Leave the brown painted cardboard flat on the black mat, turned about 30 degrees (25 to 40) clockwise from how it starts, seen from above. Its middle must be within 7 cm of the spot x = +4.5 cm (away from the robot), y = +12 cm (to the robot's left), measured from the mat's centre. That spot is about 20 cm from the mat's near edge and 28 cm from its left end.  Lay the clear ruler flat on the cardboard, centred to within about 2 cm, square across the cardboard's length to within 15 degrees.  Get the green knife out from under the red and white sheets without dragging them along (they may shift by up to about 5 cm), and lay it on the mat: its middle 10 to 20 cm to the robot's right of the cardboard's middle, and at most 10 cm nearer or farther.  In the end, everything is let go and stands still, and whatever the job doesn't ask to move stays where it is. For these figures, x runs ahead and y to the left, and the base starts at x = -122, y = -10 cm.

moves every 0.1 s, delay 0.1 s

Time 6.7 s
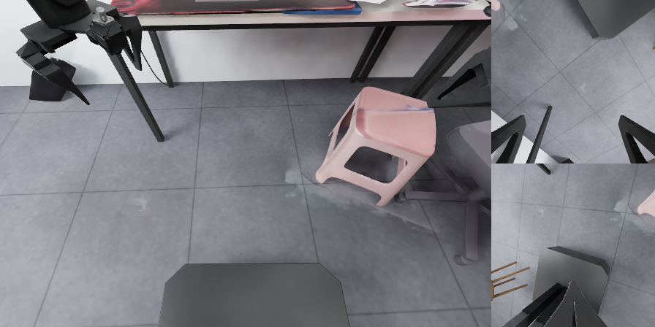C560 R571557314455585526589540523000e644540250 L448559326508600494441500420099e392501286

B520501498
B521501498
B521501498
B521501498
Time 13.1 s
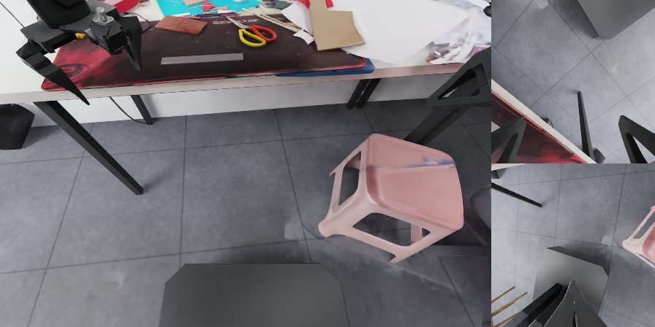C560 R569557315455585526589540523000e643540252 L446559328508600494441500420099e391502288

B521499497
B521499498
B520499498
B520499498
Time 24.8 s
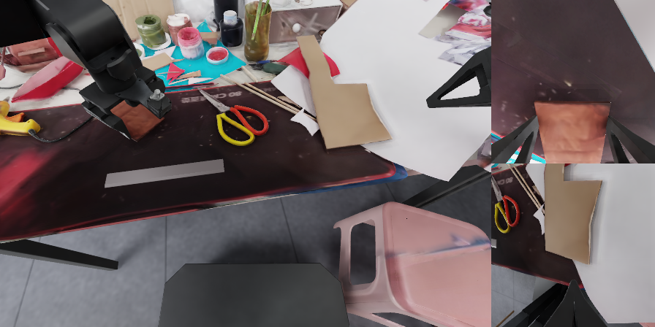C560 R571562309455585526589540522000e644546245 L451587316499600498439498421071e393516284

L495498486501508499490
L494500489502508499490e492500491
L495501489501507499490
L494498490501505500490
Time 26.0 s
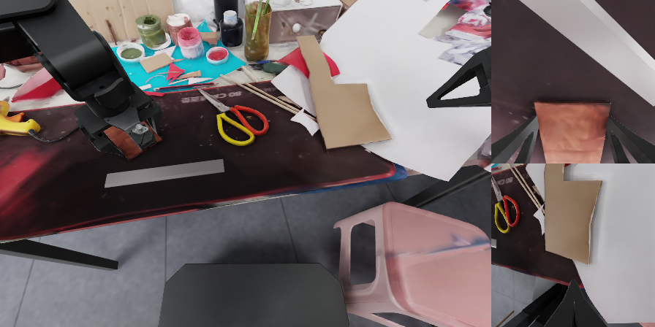C560 R571562309455585526589540522000e644546245 L450591310502600499429501430071e390520281

L494500500
L494500500
L495500500
L494500500
L494500500
L494500500
L494500500
L494500500
L494500500
L494500500
L494500500501500501518
L494500500501500501518
L495500499500499501514
L495500499
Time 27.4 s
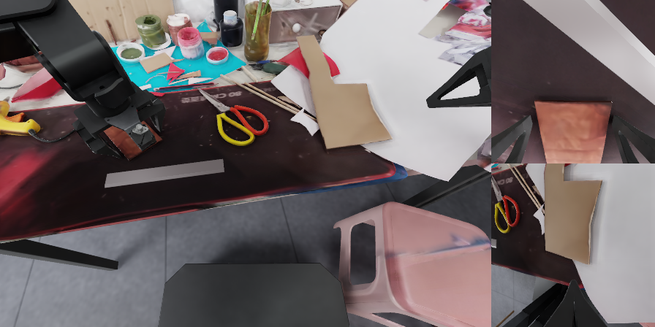C560 R571562309455585526589540522000e644546245 L450591311502600500429501430086e390520281

L495500499
L495500499
L496500498
L496488498
L496475498
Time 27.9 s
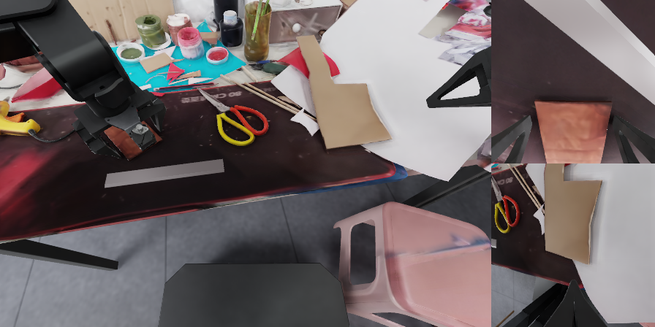C560 R571562309455585526589540522000e644546245 L450591309501600497429499430087e390517281

L500470500503493501464
L505472500505486501463
L504485491502485502476
L506491489502483501500
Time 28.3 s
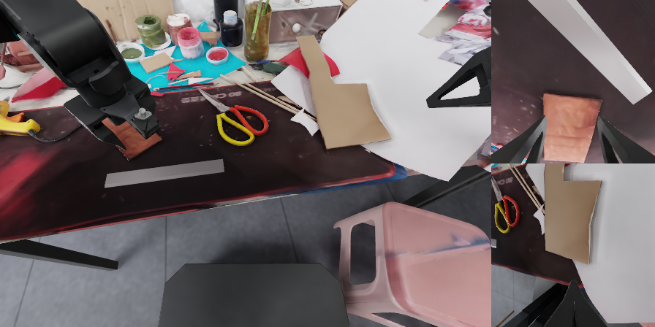C560 R571562309455585526589540522000e644546245 L453584308501600498442499419047e391509281

L508493488502483500500
L509492488502484500500
L510492488502483500500
L509491488502483500500
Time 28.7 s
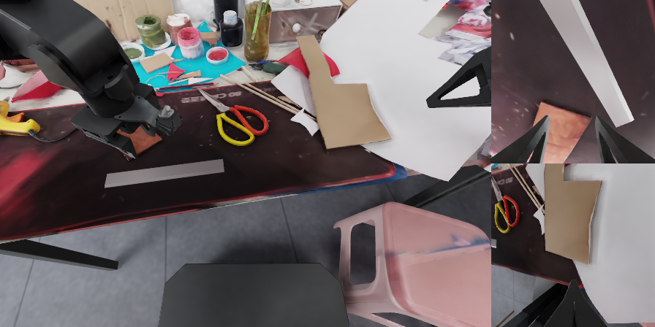C560 R571562309455585526589540522000e644546245 L457584303500600498467498406049e392506280

L510491488502484500500
L510491489502483500500e501489497
L511492488502483499500e502489499
L512491488503485500500
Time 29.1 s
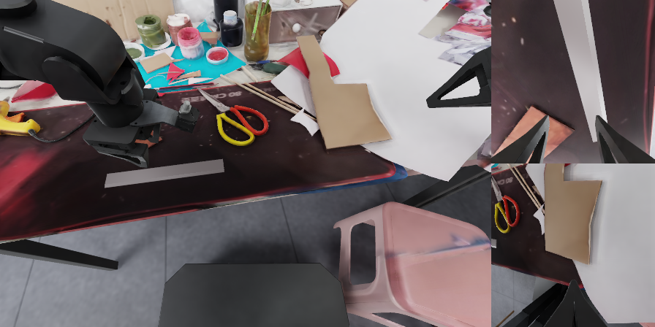C560 R571562309455585526589540522000e644546245 L461583299500600499496499400049e392505280

L514495486502486500500
L515498486501486500500
L512506489500493499500
L507511492
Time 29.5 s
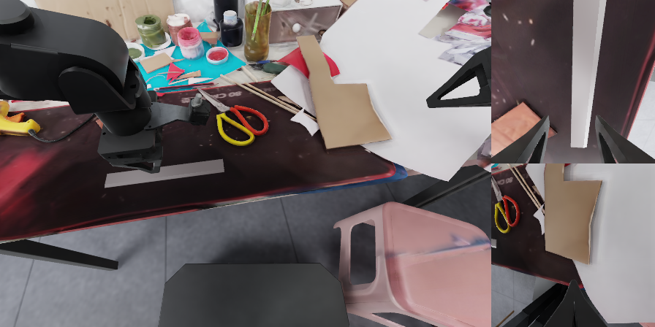C560 R571562309455585526589540522000e644546245 L465584295500600500517500401049e393505282

L503512497
L503505499
L503504500
L503504501
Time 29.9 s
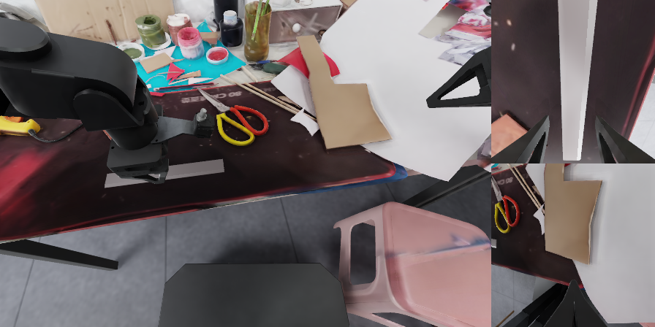C560 R571562309455585526589540522000e644546245 L465587294500600499516499401049e394508283

L502507500
L502507501
L502506501
L502505502
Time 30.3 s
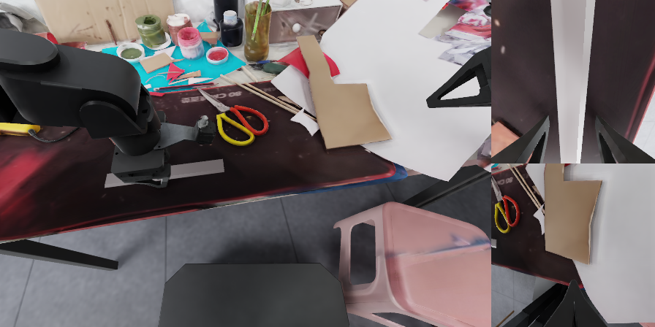C560 R571562309455585526589540522000e644546245 L465590293500600499516499401049e394509284

L502503503
L502503502
L502503502
L502503502
L502503502
L502503502
L502503502
L502503502
L502503502
L502503502
L502503502
L502503502
L502503503
L502504502
L502505502
L502505502501499500466
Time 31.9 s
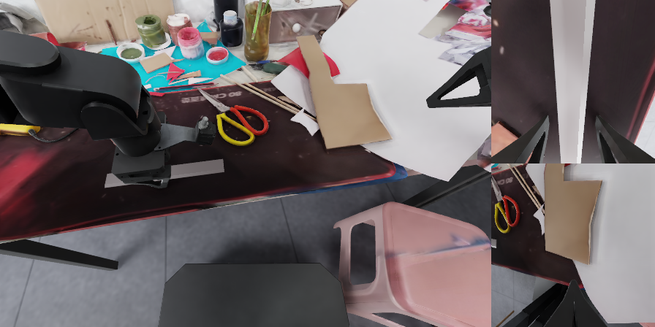C560 R571562309455585526589540522000e644546245 L465590293500600500515500401050e394509284

L501505502500499500466
L500505506501499500478
L499502509502497501490
L499501509502497501490
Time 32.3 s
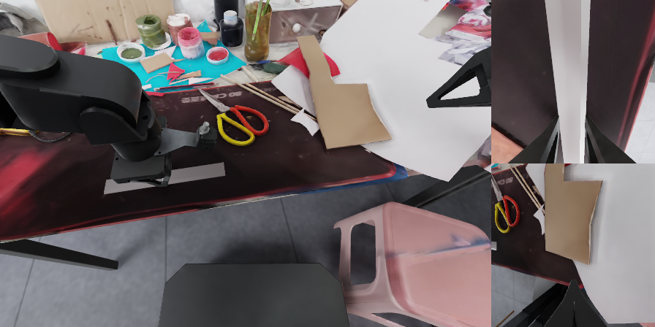C560 R571562309455585526589540522000e644546245 L466590291500600499514499401026e394510284

L499501509502498501490
L499489509
L499476509
L490475519503491499490
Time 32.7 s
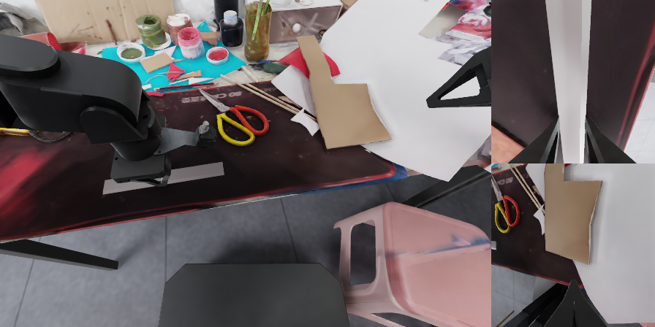C560 R571562309455585526589540522000e644546245 L465589290498600496516496401026e393509283

L481479531505485498490
L481489524503487499490
L480490527504486500490
L478490529504484500490
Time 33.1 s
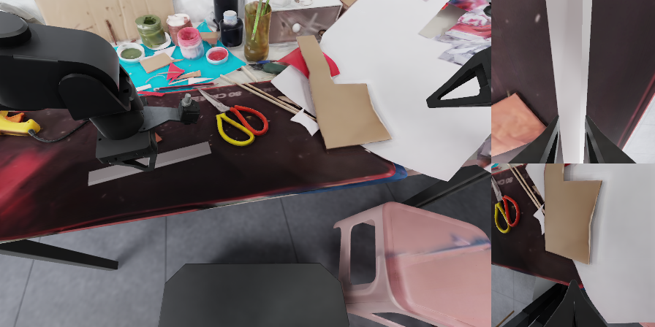C560 R571562309455585526589540522000e644546245 L459586297499600496530497405026e389507278

L480490527504486499490
L478490527504485499490
L476490530504483499490e492492487
L481489526504486500490
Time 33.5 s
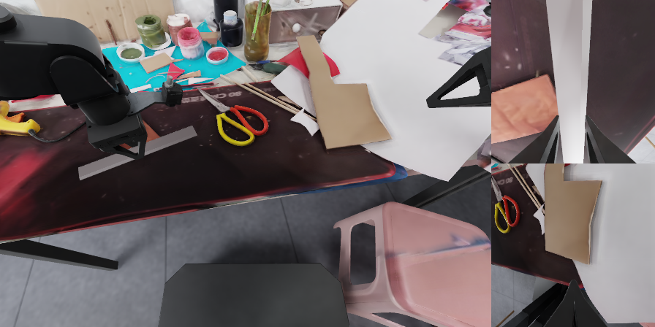C560 R571562309455585526589540522000e644546245 L451586305500600497549497413026e387506275

L479490525504487501490
L481492522502487500490
L477492524503486500490
L484491518504491499490
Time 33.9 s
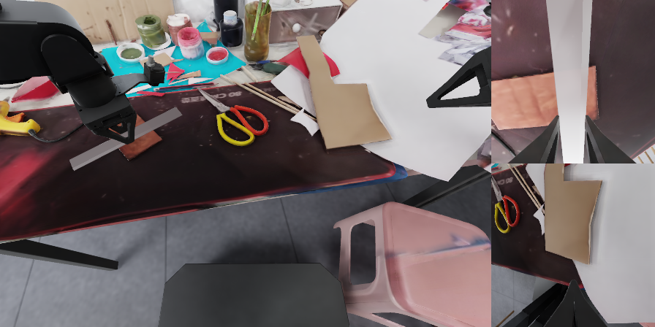C560 R571562309455585526589540522000e644546245 L444585312499600498562499422026e386505273

L489494513503493499490
L491497513503493499490
L490499514503493500490
L491500510502495500490
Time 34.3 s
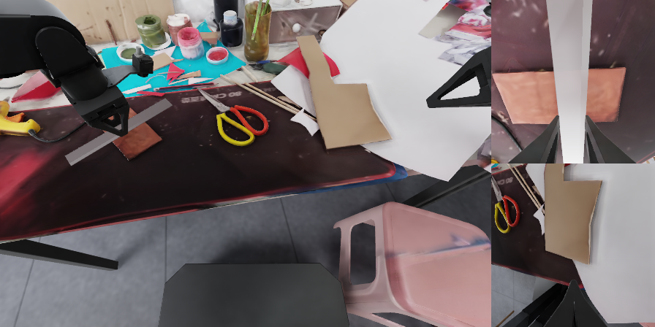C560 R571562309455585526589540522000e644546245 L441586316499600500568500427026e385506272

L494502506501497499490
L496505503
L496506501
L496506501
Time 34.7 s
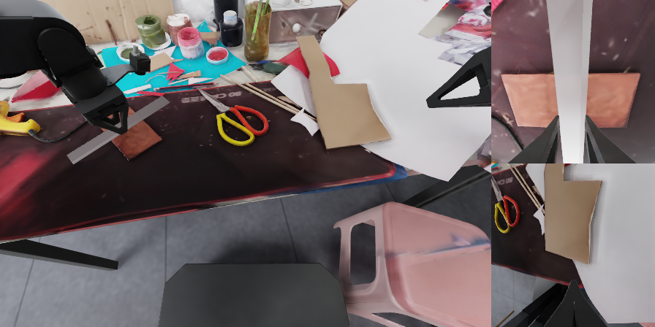C560 R571562309455585526589540522000e644546245 L441588316500600499570500428026e385506272

L497504503
L497502503
L498499503
L498498503
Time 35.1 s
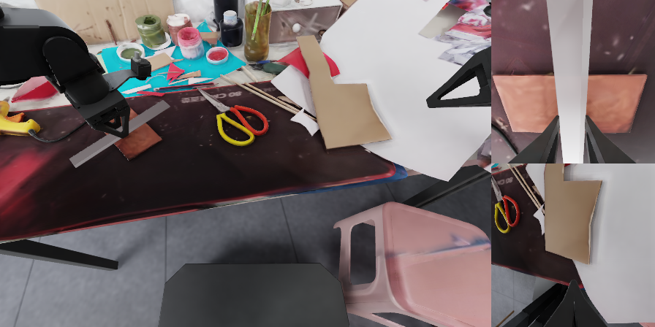C560 R571562309455585526589540522000e644546245 L440589316500600499570499429026e385507272

L498498503
L498498503
L498498503
L499498502
L499498502
L499498501
L499498501
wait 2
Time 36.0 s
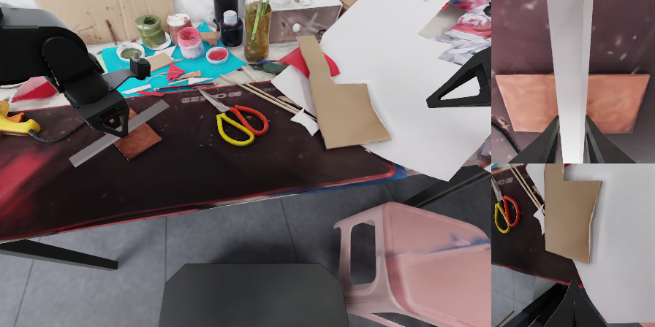C560 R571562309455585526589540522000e644546246 L440589316500600500570500429026e385507272

hold
hold
R492504511501501501500 L500499501500500500514
R483508523502503502500 L500499501500500500514
R480508521501501503500 L500499501500500500511
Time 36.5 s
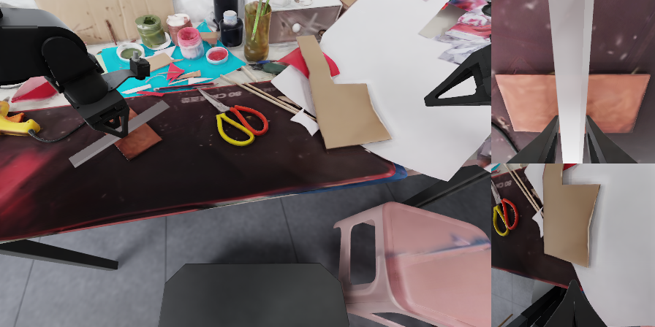C560 R568564312455585529589540521000e643547249 L440589317500600500570500429037e385507272

R482509523501502502500e492497524 L500488501
R484510528502504502500e492493524 L500477501
R487508521 L502475503
R484511522500502502500 L514478504502503500500
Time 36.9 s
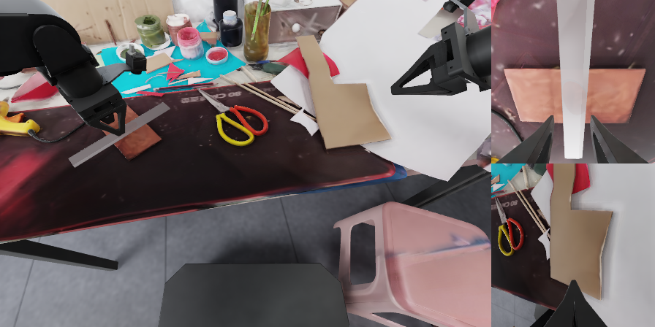C560 R561567321453582533588542521000e638549258 L439584318499600500571501430038e385505271

R482511527502503502500 L526482501500507501500
R484509522501502502500e488504520 L528483503501508501500
R488509517500502501500e491501516 L536488505501511501500
R492508516500503500500 L539493504500511501500
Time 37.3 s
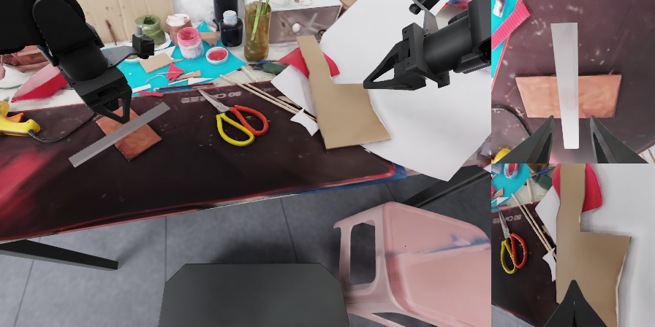C560 R555570329452580536588544519000e633553265 L446579319498600501566502425038e389502275

R489510519501502501500 L545495505500513501500
R490507513 L533496504501509501500e526487524
R497507508 L530498503500508501500e527487522
R500506505500502500500 L532496504500510503500
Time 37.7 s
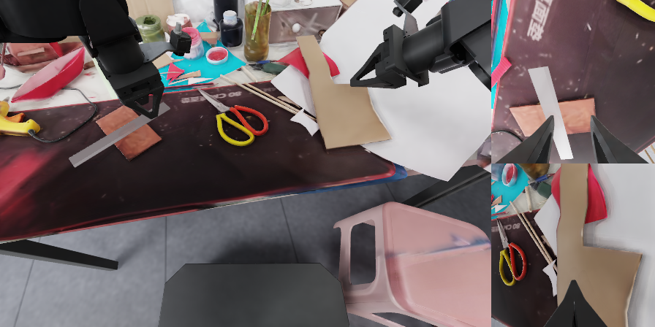C560 R552573333452579537588545518000e631554269 L458578320497600502557503418038e398500285

R498509504 L542496506500512503500
R498508503 L531497504500509502500
R499510501 L529496505500508502500
R500513500 L533496505500509502500
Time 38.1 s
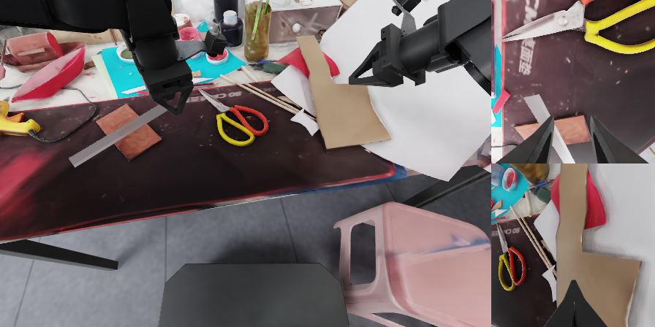C560 R552573335452578539588545517000e630555269 L469577322494600502547505412038e408497293

R500515500 L544496506500512502500
R500513500 L534498503500509501500e534488516
R500512500 L530499504500507501500e533488514
R499513500 L530496506501509504500
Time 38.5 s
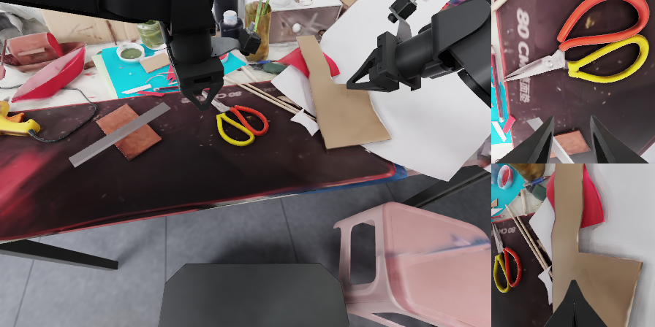C560 R552576335452578539588545517000e630556268 L482576324493600503536506407038e420495299

R500515500 L541495507501511503500
R500513499 L531496504500508502500
R500512500 L530496505500507501500
R500513500 L534497505500509502500e537492508
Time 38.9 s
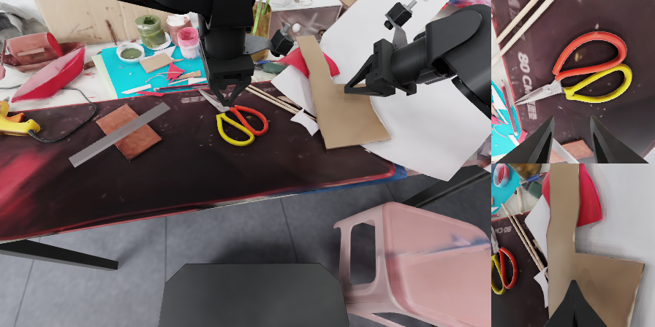C560 R552579335452578539588545517000e630557267 L493575327491599505524507403038e432493303

R500515499 L544497505501511502500e547491510
R500513499 L532497504501508502500
R499509499 L527496509501508502500
R500506500 L529497513501510502500
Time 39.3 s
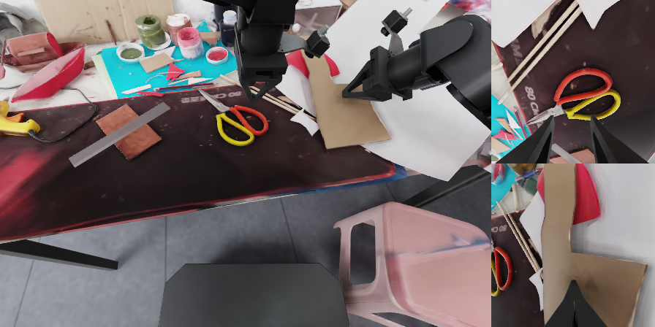C560 R552581335452579539588545517000e630558267 L505574328490599506511507401038e445491306

R499506500 L540498515502512502500
R499506500 L529499507501508502500e535494501
R499506500 L522502515501508501500e530498501
R500504499 L518502525502514503500
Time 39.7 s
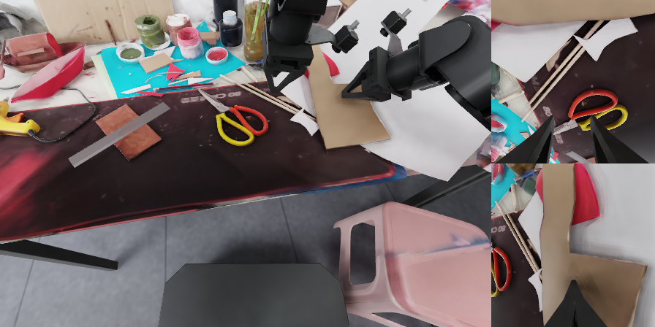C560 R552582335452579539588545517000e630558267 L516574332489599508495507400038e455491307

R500502500 L519499527504510502500
L515503527503510501500
L509508530501515502500
L508509528500509501500
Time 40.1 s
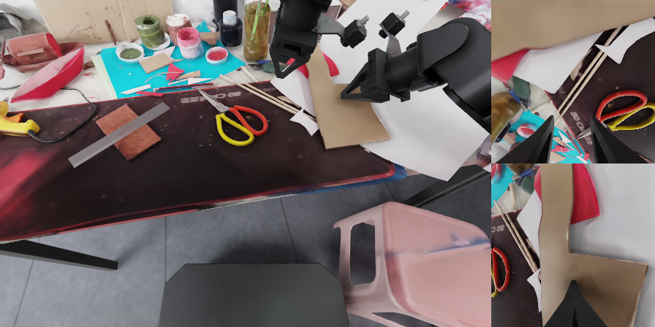C560 R552582335452579539588545517000e630558267 L520573345489598515475512404038e462493308

L507510530502506500500
L505512531503508501500e515524506
L505513525501504500500e514525506
L508515517
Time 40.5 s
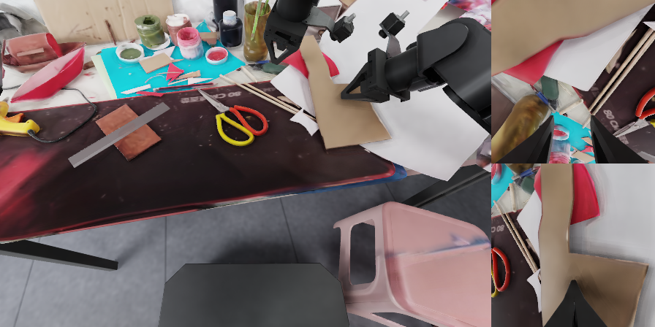C560 R552582335452579538588545517000e630558267 L519576357490598520466515407038e468498309

L506511516501500499500
L506510514
L506510504
L506510503500500500500
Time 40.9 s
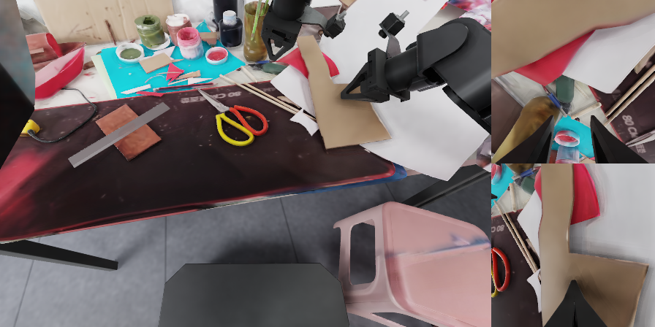C560 R552582335452579538588545517000e630558267 L519578364491597521468517407038e470503310

L507510503e505513502
L507511502500501500500e506514502
L509512500
L507509500499500499500
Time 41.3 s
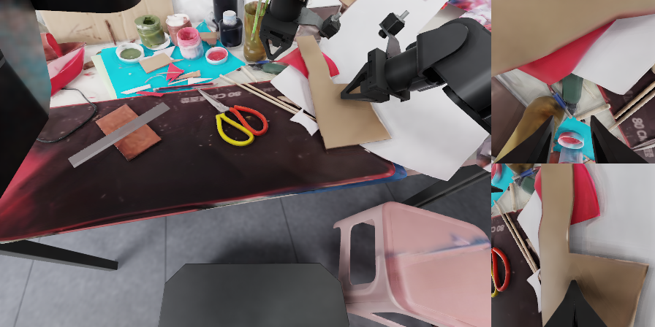C560 R552582335452579538588545517000e630558267 L518579367491597523468519407038e471506310

L507508502
L507511501500500500500
L508510499
L508508495
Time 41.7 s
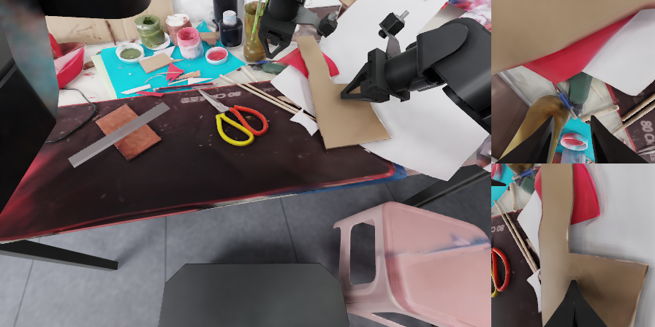C560 R552582335452579539588545517000e630558267 L518580369491597524470520407038e472507310

L508507495
L508507494
L508507494
L508507493
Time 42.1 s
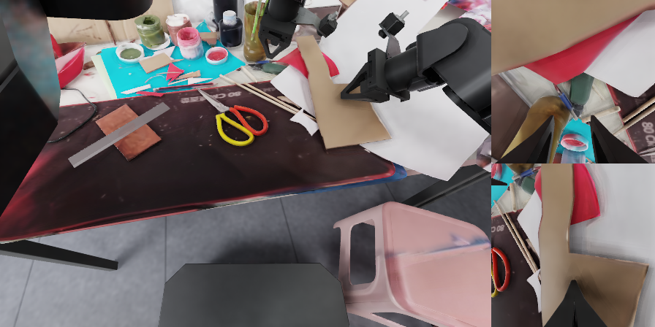C560 R552582335452579539588545517000e630558267 L518580369491597524470520407038e473507310

L507506494
L503503497
hold
hold
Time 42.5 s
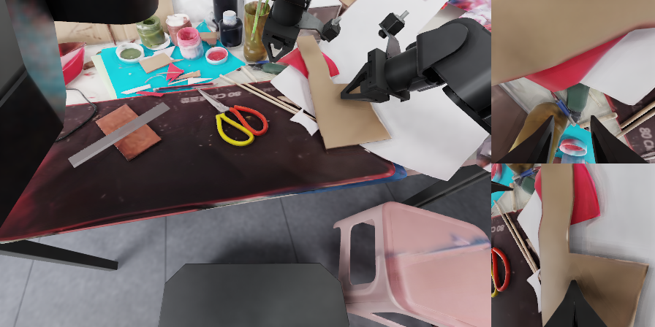C560 R552582335452579539588545517000e630559267 L520582368491597523469519407038e474509310

hold
R500502500 L500509500500501500500
R500503500 L499515500
R501504499 L499518499500501499500
R501504499 L499515500
R501504499 L498510500501501500500
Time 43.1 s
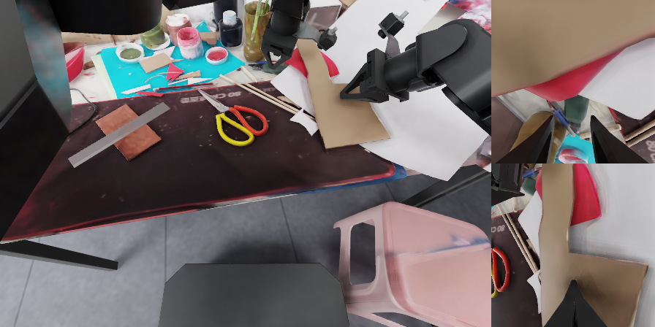C560 R551583335452578539588545518000e630559267 L520587368493597524468520408038e474511311

R501505499 L496509501
R501505499 L496509500
R501506499 L495509501e493509502
R501506499 L495508502501500500500e492509502
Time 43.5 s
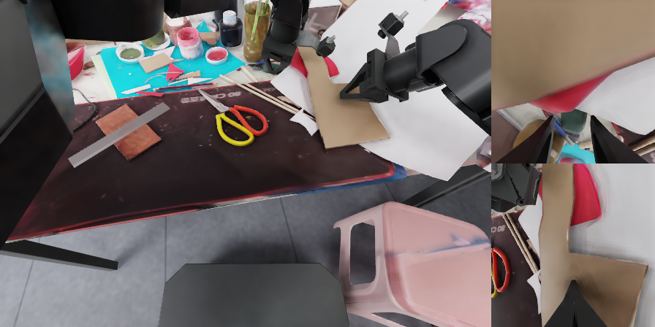C560 R551583335452578539587545518000e630559267 L519591368491596526466522409038e474513311

R502507499 L499507500
R502507499 L496502501
R502507499 L496502500
R502507498 L496502500
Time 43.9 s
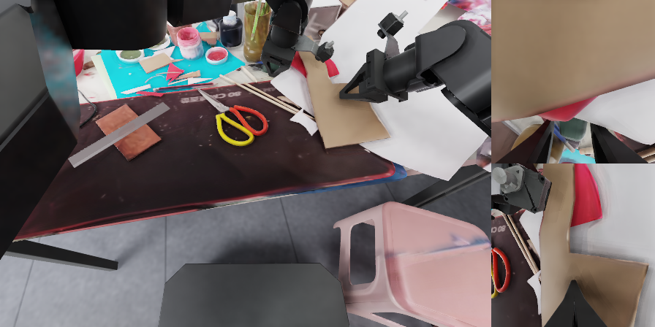C560 R551583335451578540587545519000e630559267 L520592368492596526466522409038e473515311

R502506498 L496502500
R502507498 L496502500
R502506499 L496502500
R502506498 L497501500
R502506499 L497501501
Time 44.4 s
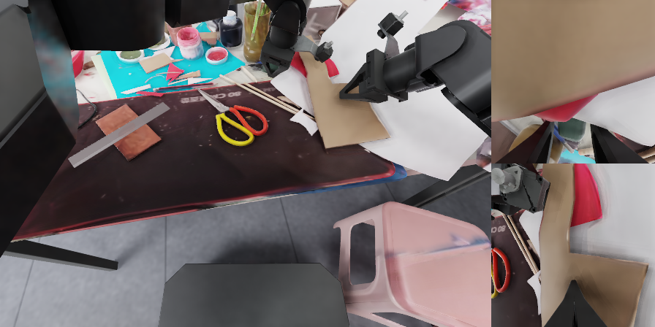C560 R551583335451578540587545519000e630559267 L520592368493596526466522409038e472515311

R502506498 L497501501
R502506499 L498500501
R502506498
R502506499
R502506498
R502506498 L499500501500500500476
R502506499 L499500501500500500476
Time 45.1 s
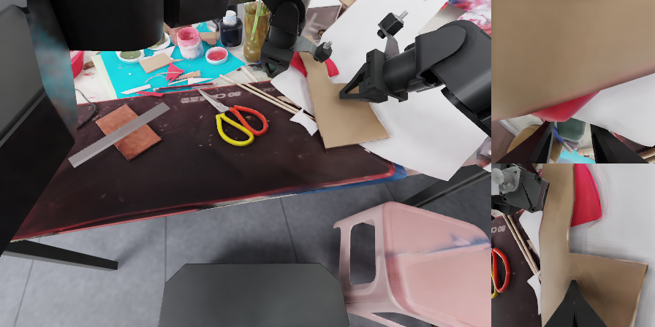C560 R551583335451578540587545519000e630559267 L519592368493596526466522408029e472515311

R502506498 L500499501500499500486
R502506499 L500499500500500500487
R502506498 L500500500500500500487
R502506499 L499495498503498502490
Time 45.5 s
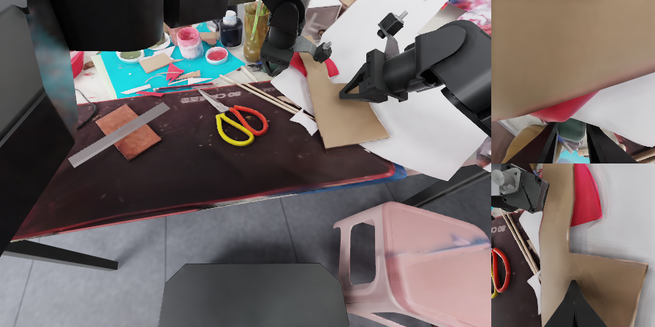C560 R551583335451578540587545519000e630559267 L519592368493596526466522408029e471515312

R502506499 L497491497505495504490
R502506498 L496488491505494505490
R503506498 L497485490507493506490
R503506498 L497486485507490505490
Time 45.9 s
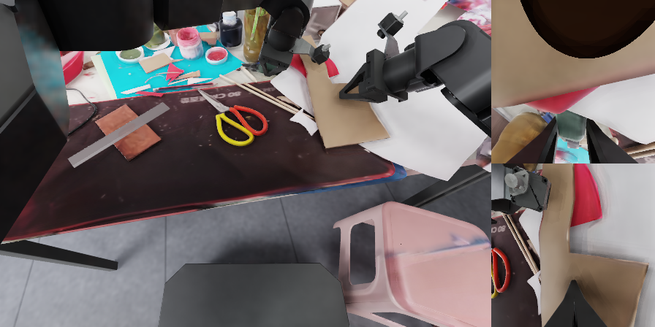C560 R551583335451578540587545519000e630559267 L516591367481593531477527407028e468515312

R503506498 L496486482507487504490
R503506499 L496486481507487504490
R503507498 L497486480506486503490
R503507498 L499487478506487502490e500482498
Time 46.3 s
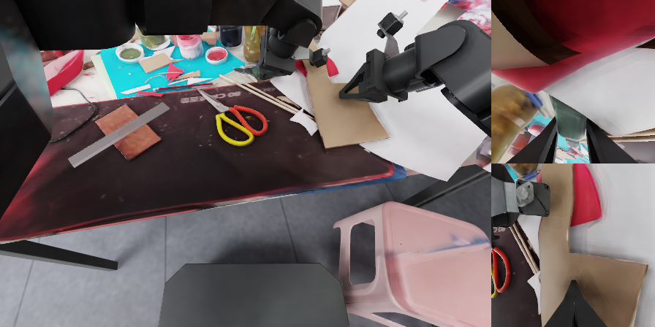C560 R551582335451578540587545519000e630559267 L511589360466588533498535406028e464514312

R503507499 L499488477506489502490e504477497
R503507499 L497483480507492505490
R503507499 L500485478506492502490
R503507499 L500485478505493500490
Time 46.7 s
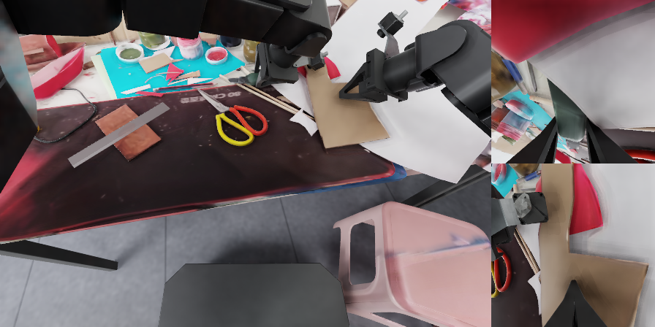C560 R551582335451578540587545519000e630559267 L509588352457585532517542411028e463510312

R503508499 L498484479505494501490e506472495
R503508499 L495482481504496501490e506467494
R503508499 L493479486505498502490
R503508499 L492480487503499500490
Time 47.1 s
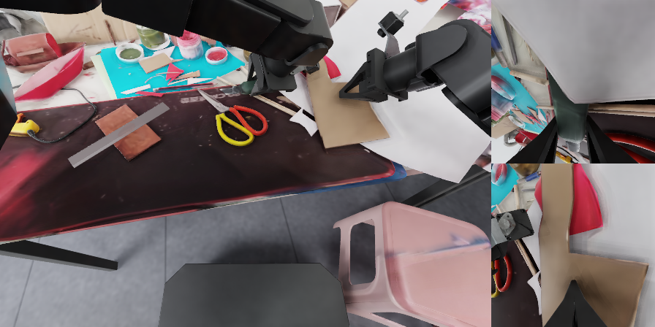C560 R551582335451577540587545519000e630559267 L505587344453583529526545415028e462505311

R503509499 L489479489502500499490
R503508499 L486478491502500498490e492465491
R503508499 L486478492501500497490e493462490
R503508498 L483474494501503497490
